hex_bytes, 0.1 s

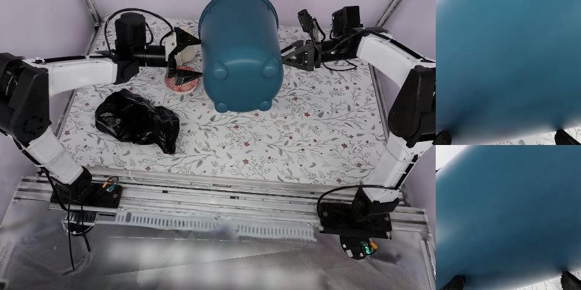R 192 538 525, -99 15 -4, 7 62 79, 94. L -48 548 528, 97 21 16, 9 32 -94, 94. Camera 768, 1 91 42, 100 -2 0

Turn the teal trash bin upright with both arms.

82D8487D97EA7EF7150097E77CA8348448148E4000
